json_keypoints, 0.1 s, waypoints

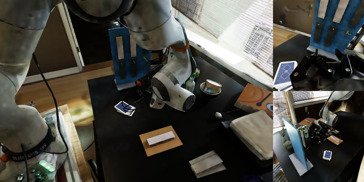R 512 164 134, 0 96 -29, 97 7 23, 62. Camera 160 -400 626, 37 66 -65, 86 -51 -2
{"arm": {"points": [512.3, 49.4, 168.5, 472.2, 161.4, 124.4, 551.9, 167.2, 143.4]}}

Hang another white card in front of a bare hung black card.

{"arm": {"points": [503.6, 11.1, 189.1, 455.1, 108.4, 123.8, 531.1, 127.8, 147.7]}}
